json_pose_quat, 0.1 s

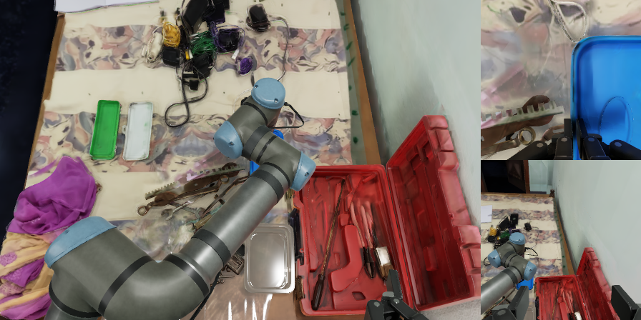R 256 -225 727, 81 -18 -56, -14 -98 11, 88. L 702 -62 85, -1 10 -100, 0 -100 -10, 8. Camera 195 -25 1153, 42 -1 -91, -1 -100 0
{"right": {"position": [0.256, -0.225, 0.727], "rotation": [0.083, 0.882, -0.038, 0.463], "gripper": 0.088}, "left": {"position": [0.702, -0.062, 0.085], "rotation": [0.048, -0.999, 0.001, 0.004], "gripper": 0.008}}

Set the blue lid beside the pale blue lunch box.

{"left": {"position": [0.703, -0.063, 0.088], "rotation": [0.047, -0.999, 0.001, 0.003], "gripper": 0.000}}
